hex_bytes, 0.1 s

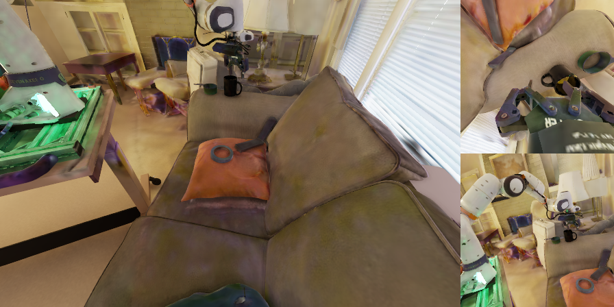R 38 315 978, 8 99 11, -77 0 64, 81. Camera 685, 1 68 74, 100 -1 0

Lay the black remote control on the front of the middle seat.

86078882B7F27FC813155
